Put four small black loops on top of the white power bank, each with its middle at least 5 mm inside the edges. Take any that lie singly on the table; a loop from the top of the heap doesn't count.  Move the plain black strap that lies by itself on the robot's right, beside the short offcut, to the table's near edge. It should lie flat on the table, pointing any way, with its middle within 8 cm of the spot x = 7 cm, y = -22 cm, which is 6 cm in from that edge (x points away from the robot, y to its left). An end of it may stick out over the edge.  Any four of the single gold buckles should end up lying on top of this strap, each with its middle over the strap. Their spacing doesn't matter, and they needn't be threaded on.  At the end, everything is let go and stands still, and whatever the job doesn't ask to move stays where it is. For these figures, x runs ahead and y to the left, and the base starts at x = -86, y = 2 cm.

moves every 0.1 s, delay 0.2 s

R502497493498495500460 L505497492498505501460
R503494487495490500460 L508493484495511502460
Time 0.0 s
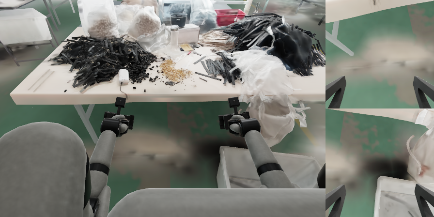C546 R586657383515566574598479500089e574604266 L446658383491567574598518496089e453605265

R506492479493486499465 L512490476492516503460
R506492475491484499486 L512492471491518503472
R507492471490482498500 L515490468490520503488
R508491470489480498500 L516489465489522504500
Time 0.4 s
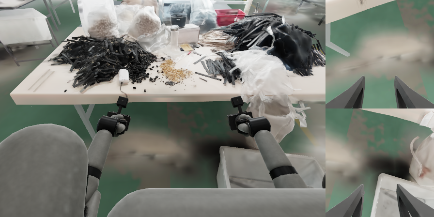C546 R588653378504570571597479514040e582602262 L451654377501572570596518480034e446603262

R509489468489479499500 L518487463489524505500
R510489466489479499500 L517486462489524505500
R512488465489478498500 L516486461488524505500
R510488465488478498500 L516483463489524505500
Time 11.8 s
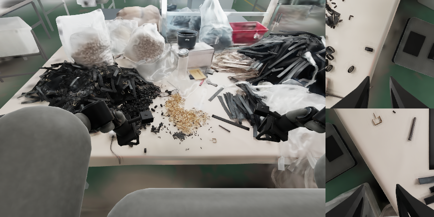C546 R597634346465591521550500587040e620563251 L475635339533594511534500406026e413563266

B519503500
B519503500
B519503500
B519502500
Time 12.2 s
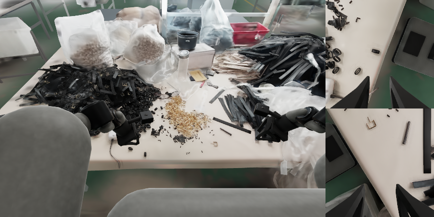C546 R600639346465591521551500586040e622567250 L477639340533594511534500406026e415567267

B519502500
B519502500
B519502500
B518502500
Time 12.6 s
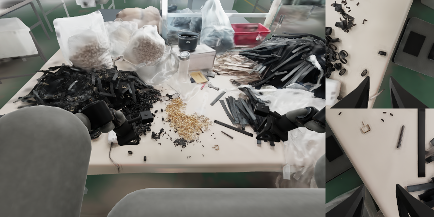C546 R598637345465591521550500587040e621565249 L476637337533594512534500406026e414565264

B518502500
B518503500
B519503500
B519503500
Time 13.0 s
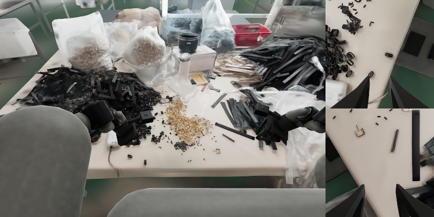C546 R599635344465591520549500587040e623564249 L477636337533594512535500406026e416564263

B519502500
B519502500
B519502500
B519502500
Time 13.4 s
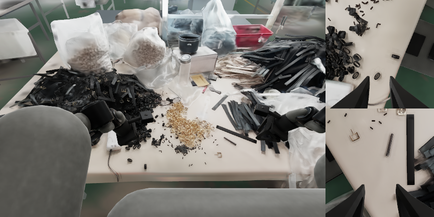C545 R597636346465591521550500586040e620564251 L474636340533594511534500406026e413564267

B519503500
B519503500
B519503500
B519502500
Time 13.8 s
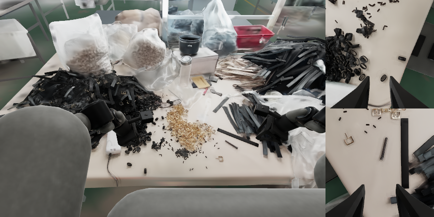C546 R599638345465591521550500586040e622566249 L477638338533594511534500406026e415566266

B519502500
B519502500
B519502500
B519502500
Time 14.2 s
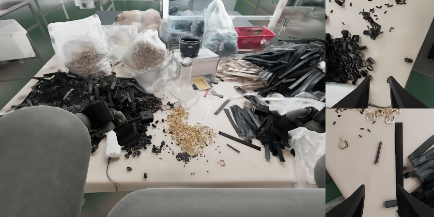C546 R596635348464591520548500588040e621563253 L474635338532594512536500407026e414564264

B519502500
B519503500
B519503500
B519503500
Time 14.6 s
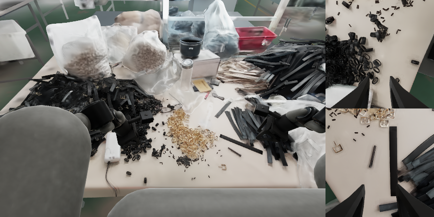C545 R601639344465591520549500587040e625567249 L479639336533594512535500406026e418567262

B519502500
B514502500
B509501500
hold
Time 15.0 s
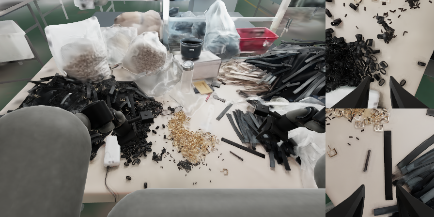C545 R599637347465591521550500587040e623565252 L477637340533594512535500406026e416565266

hold
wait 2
R497502509498500498494 L495500491500505502500
R494503518497500495494 L491500480500510503500
R496512523497500492500 L484502465499518504500
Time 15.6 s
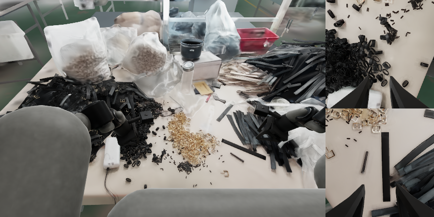C546 R599634343465592519549500587039e623562250 L477634335532594512534500406026e416560261

R499522524498499490500 L479506453498523506500
R497539513495499490500 L476521452498525508500e491460489
R494546506494500490500 L478535457498526508500e497479493
R495537506497500493500 L484546472498526507500
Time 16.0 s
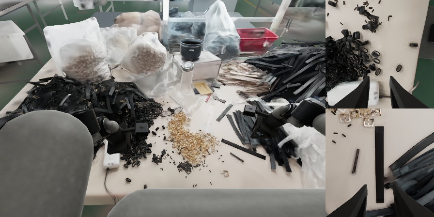C546 R598643349477596513547500588033e619565259 L472634323529595505509503400026e411549257

R496527507 L490549486499526506500
R499520506 L498545493499516503500
R500518503 L505538494498506500500
R498510502 L504526498
